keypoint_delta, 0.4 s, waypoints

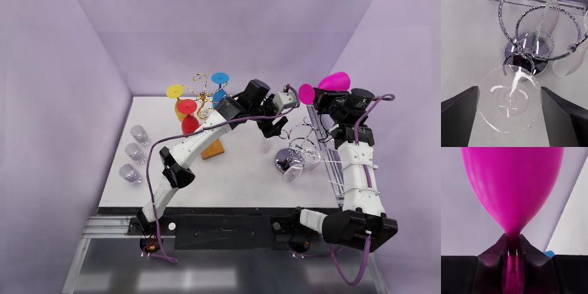R 350 474 519, 7 24 97, 5 97 -24, 12. L 210 561 433, 85 49 18, 20 1 -98, 70. Camera 858, 0 86 51, 100 0 0

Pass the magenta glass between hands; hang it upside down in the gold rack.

R498492495494499498493477506 L506508507500498518501497494
